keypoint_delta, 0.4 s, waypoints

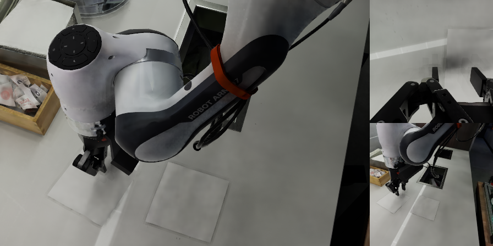R -142 878 356, -1 100 -3, -48 -3 -88, 48. Camera 907, 0 90 44, 100 0 0

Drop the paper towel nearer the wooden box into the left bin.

R498523501506498507505502507
